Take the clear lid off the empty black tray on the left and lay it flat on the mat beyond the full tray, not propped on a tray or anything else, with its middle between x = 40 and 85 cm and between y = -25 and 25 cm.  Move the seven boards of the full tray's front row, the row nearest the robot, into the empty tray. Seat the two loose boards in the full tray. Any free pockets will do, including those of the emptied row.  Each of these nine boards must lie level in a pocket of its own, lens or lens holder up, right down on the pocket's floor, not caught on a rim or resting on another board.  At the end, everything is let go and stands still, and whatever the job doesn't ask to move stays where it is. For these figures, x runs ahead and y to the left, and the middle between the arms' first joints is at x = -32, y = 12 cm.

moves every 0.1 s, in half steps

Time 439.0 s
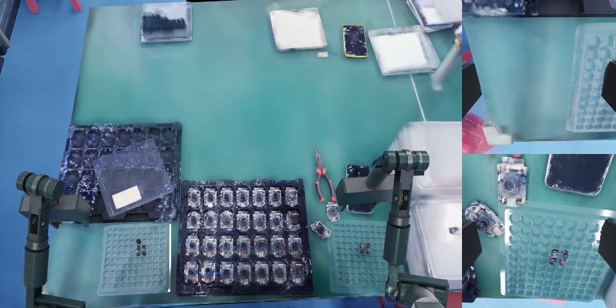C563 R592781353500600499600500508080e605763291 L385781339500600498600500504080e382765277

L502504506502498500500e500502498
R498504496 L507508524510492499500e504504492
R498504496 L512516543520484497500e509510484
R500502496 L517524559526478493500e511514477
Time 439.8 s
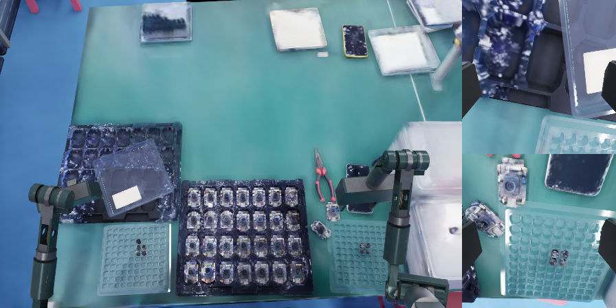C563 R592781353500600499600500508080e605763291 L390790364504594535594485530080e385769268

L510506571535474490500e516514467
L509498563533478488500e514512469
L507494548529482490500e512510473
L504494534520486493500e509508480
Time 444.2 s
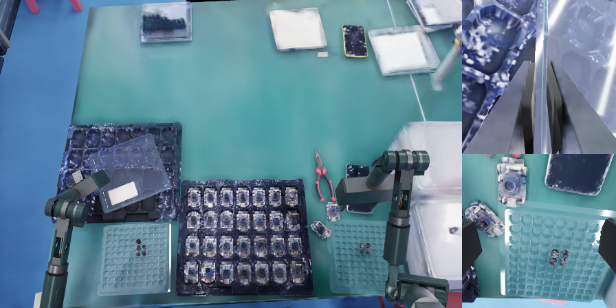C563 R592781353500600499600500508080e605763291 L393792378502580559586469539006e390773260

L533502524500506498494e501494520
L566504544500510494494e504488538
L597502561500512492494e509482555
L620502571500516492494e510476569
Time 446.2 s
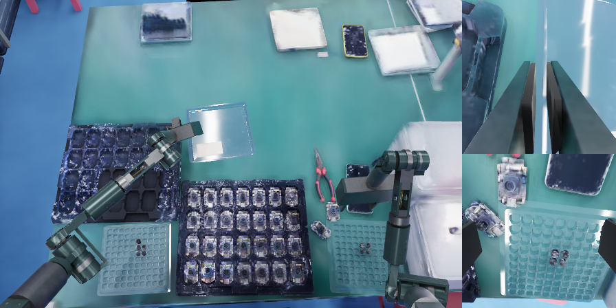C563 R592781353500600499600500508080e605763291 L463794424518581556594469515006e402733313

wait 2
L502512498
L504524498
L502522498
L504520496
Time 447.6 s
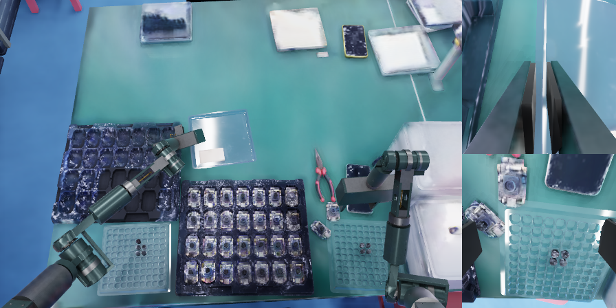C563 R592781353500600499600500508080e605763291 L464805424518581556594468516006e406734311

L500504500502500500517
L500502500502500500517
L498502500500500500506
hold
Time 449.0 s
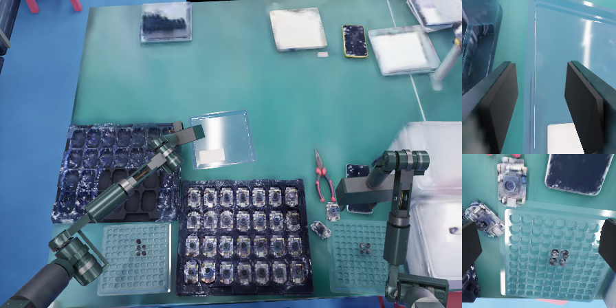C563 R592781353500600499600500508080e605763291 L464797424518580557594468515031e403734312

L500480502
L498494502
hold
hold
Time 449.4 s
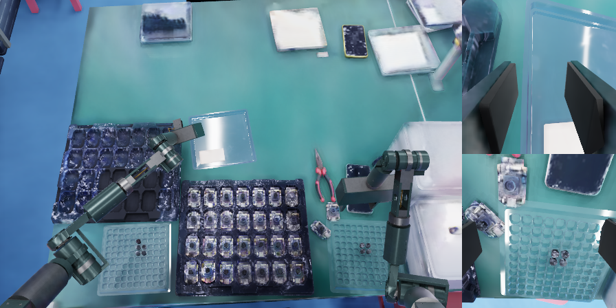C563 R592781353500600499600500508080e605763291 L464796424519580557594468515031e402734312

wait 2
L502500494500502500500e498504498
L509504476498510504500e494512494
L517506455495520510500e491522487
L520508435495528514500e485532479
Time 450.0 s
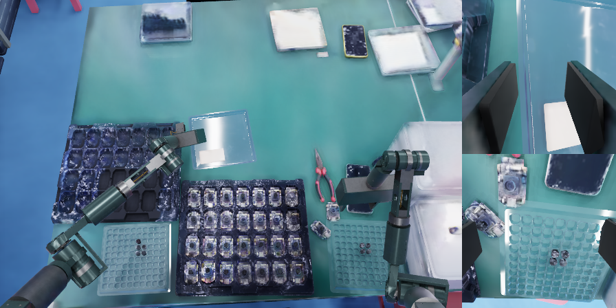C563 R592781353500600499600500508080e605763291 L466796420520582554596472507031e401736311

L523506413493536516500e479540473
L522504397493544518500e476546467
L518500385493550518500e474548463
L513496377493552516500e472550458
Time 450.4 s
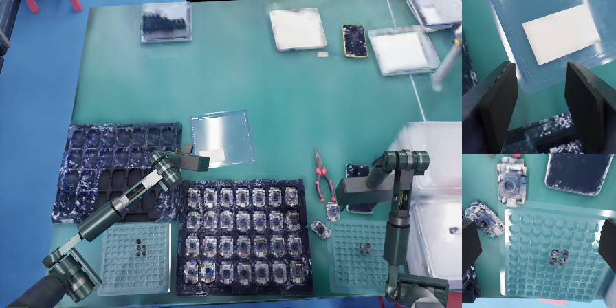C563 R592781353500600499600500508080e605763291 L471796395525588540595486472031e396746303

L505490372495554514500e470548454
L499488376497552514500e472544454
L492486383499550512500e476538457
L490484393499546510500e478534461
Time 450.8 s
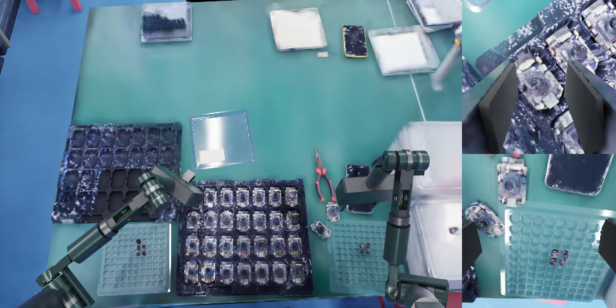C563 R592781353500600499600500508080e605763291 L470792368529591528578494437031e390755294

L487484409500538508500e484526467
L488488433500528506500e487520473
L492494464500516502500e493510486
L497498486500506500500e496504494
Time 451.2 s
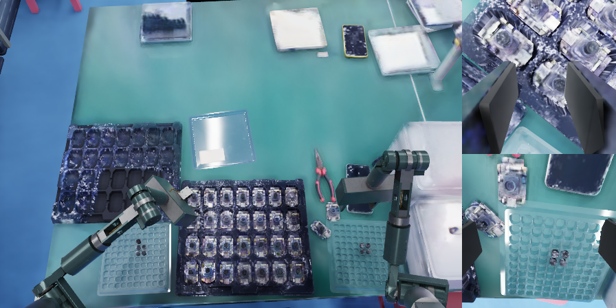C563 R592781353500600499600500508080e605763291 L468790356530593522565497424031e388759289

L498500498
hold
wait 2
L503506486500506502500e502504496
L507518452499520510500e511514483
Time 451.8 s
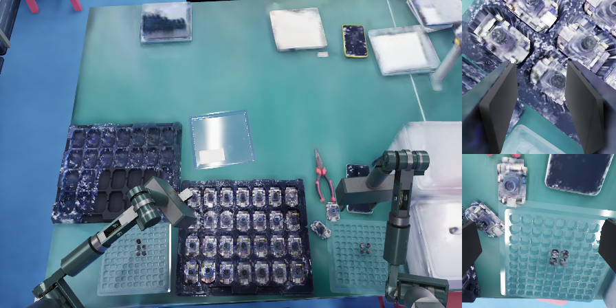C563 R592781353500600499600500508080e605763291 L468791354529593521562498421031e388760288

L511532408497538518500e520526467
L513536379495550520500e525534453
L510534362495556520500e527538443
L508524362495558518500e529536440
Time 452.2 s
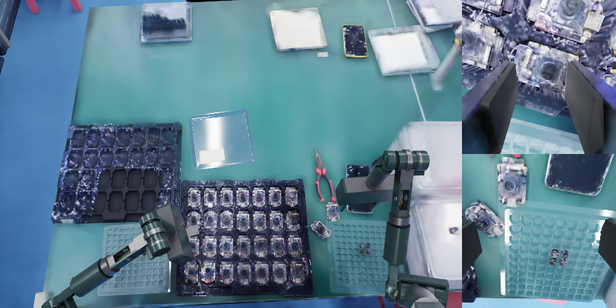C563 R592781353500600499600500508080e605763291 L469798328520598508527503404031e393766278

L505514378493552514500e527530445
L503506404495540510500e521522455
L501502442498524504500e512512473
L501502476498510500500e505506488
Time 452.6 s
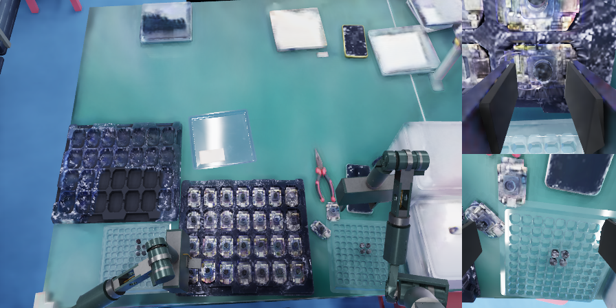C563 R592781353500600499600500508080e605763291 L470800310515599501501501400031e397771270

L500500496
hold
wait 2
L504510500
L510520503
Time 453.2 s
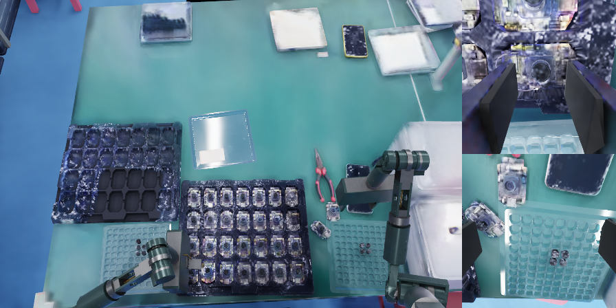C563 R592781353500600499600500508080e605763291 L470801310515599500501500400031e397771269

L506520502e515510475
L500518500e518512469
L500514496
L500508498
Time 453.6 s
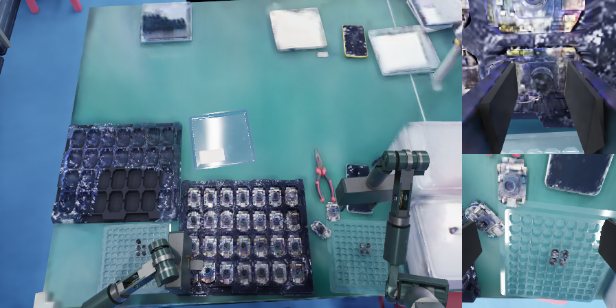C563 R592781353500600499600500508080e605763291 L471804310515599500500500400031e399772266

L500504500500500500478
L500502500500500500478e509504490
L500500500500500500493e509504490
L500500498500500500494
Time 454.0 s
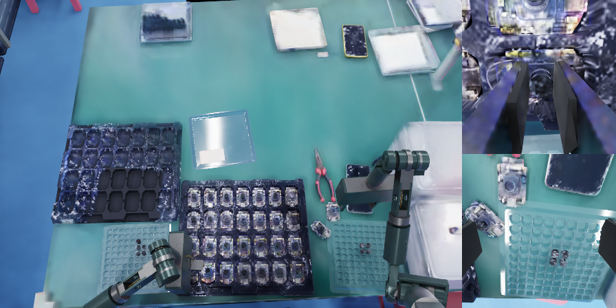C563 R592781353500600499600500508080e605763291 L471804310515599501500501400015e400773264

L500500500500500500494
L500500500500500500495
L500488500500500500504
L498476500500500500490
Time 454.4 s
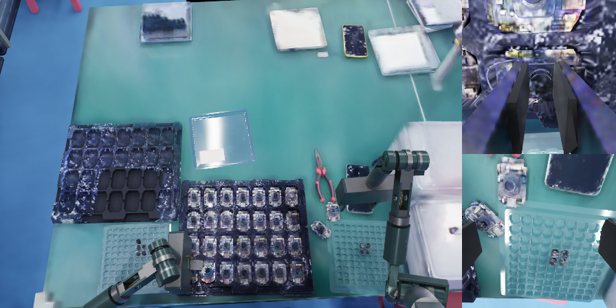C563 R592781353500600499600500508080e605763291 L471803310515599500500500400015e401773265

L498478502
L502478500500500500504
L502474498e524500495
L502482498500500498490e521502491
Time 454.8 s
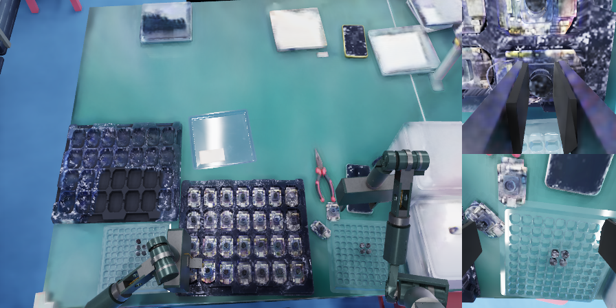C563 R592781353500600499600500508080e605763291 L471798310515599501500501400015e404772266

L504482498500500498504
L502476498
L502482500
L500482500500500500490
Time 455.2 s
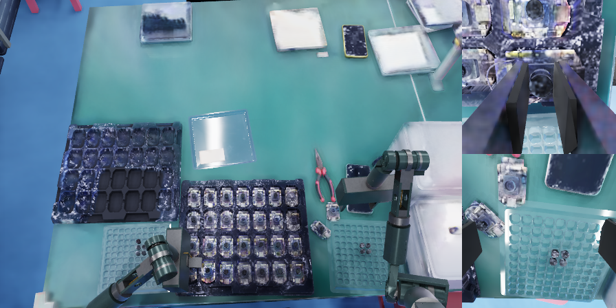C563 R592781353500600499600500508080e605763291 L471794310515599500500500400015e406772266

L500474500500500500504
L502482500
L502482502500500500490
L500476500
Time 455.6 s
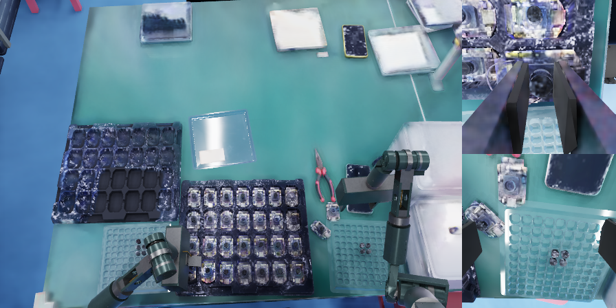C563 R592781353500600499600500508080e605763291 L471790310515599500500500400015e408771268

L500482502500500500504
L500494502
hold
hold
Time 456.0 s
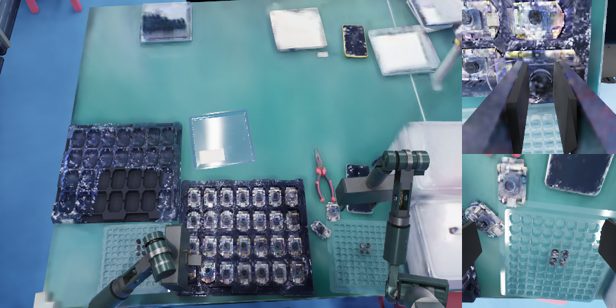C563 R592781353500600499600500508080e605763291 L471788310515599500500500400015e409770269

hold
L496500506e500500500
L483506523502498502500e496498504
L465512546502498504500e489496511
L446514569502498508500e485494519
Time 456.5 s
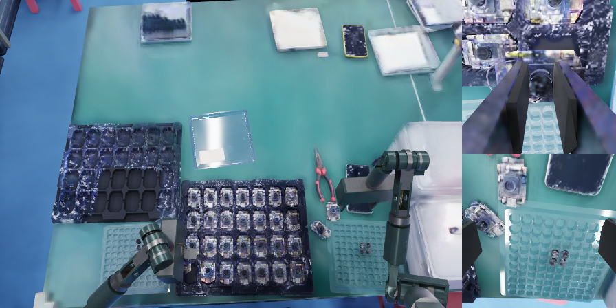C563 R592781353500600499600500508080e605763291 L467789315514599501500500400015e408770269

L427516586503498510500e481492523
L410518597504498508500e477490525
L392516602502496508500e474488527
L374514605499496510500e474484531
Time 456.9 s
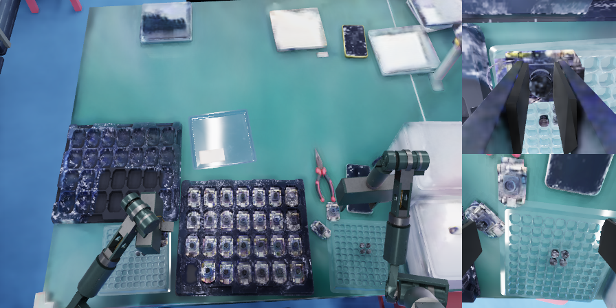C563 R592781353500600499600500508080e605763291 L445794338506600502501502400015e403767276

L362512601500498508500e472482531
L353508590500496506500e470482528
L345506580498496504500e470480530
L344504567e472478531
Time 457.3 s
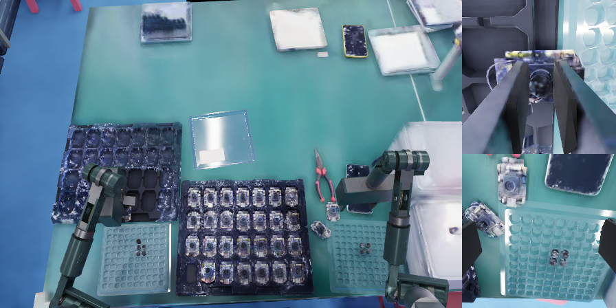C563 R592781353500600499600500508080e605763291 L413796356502600501502501400015e397763282

L349504554498496496500e476478529
L364506539496498494500e478478527
L372504527498500492500e481478525
L391504516501500490500e483482521
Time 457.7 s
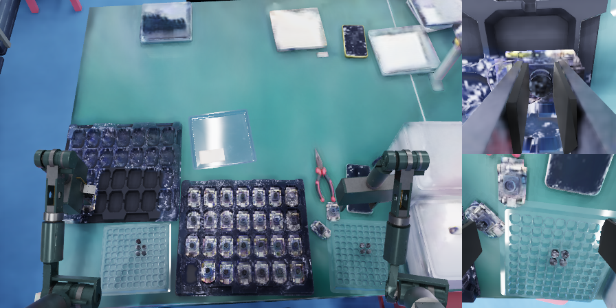C563 R592781353500600499600500508080e605763291 L387797364507600500502500400015e393760287

L407506507501500490500e485482519
L422506502501500490500e487484517
L442504501501500490500e491486514
L460504500502500492500e493490510
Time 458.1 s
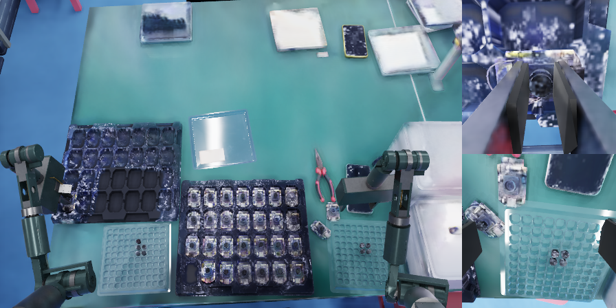C563 R592781353500600499600500508080e605763291 L370798365515599501501501400015e390756291

L478502499e498496504
L494500500e500498502
hold
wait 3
L498504500500500504500
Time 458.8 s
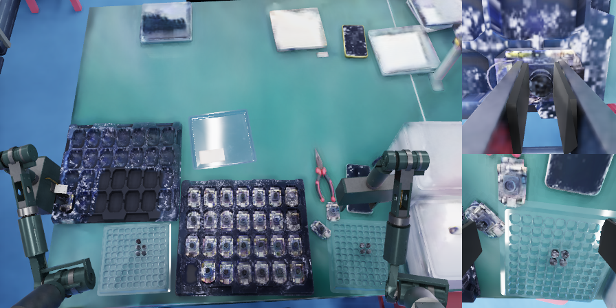C563 R592781353500600499600500508080e605763291 L367798365515599502502501400015e390756291

L494506498500498508500
L498512498
L502518500498500500500
L502512498
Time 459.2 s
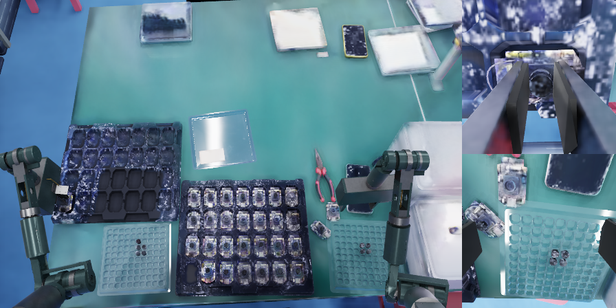C563 R592781353500600499600500508080e605763291 L367801365513599501502500400015e390756290

L500510500
L500516500
L500512500e488506491
L500508500e488504493
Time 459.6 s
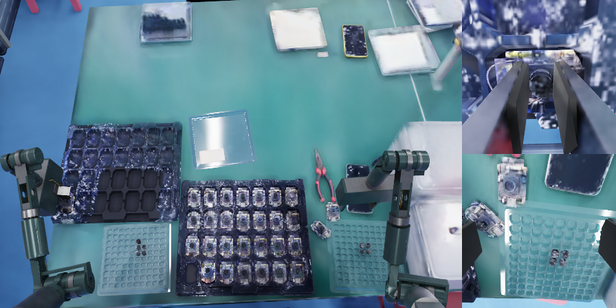C563 R592781353500600499600500508080e605763291 L367803365513599501502501400015e389757289

L498506500
L500502500500500500517
L500500498500500500517
L500500500500500500506
